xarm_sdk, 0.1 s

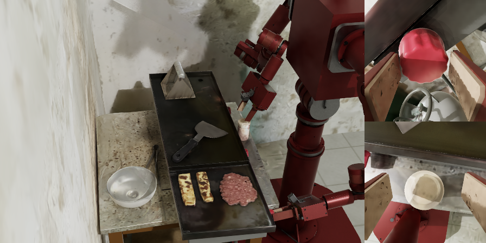R 245 -53 120, 43 7 -90, 18 -98 1, 59. L 251 372 34, 98 1 -18, -10 -79 -60, 39. Camera 685 1262 1143, -12 -78 -61, -99 15 0
right.set_servo_cartesian([244.7, -53.4, 119.6, 179.2, -25.9, 10.7])
right.set_gripper_position(678)
left.set_servo_cartesian([251.1, 371.6, 34.0, -106.5, -51.1, -76.5])
left.set_gripper_position(447)

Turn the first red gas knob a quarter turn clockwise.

right.set_servo_cartesian([244.7, -53.4, 119.4, 179.3, -25.9, 10.6])
right.set_gripper_position(664)
left.set_servo_cartesian([251.4, 370.8, 34.0, -104.1, -43.4, -79.8])
left.set_gripper_position(317)
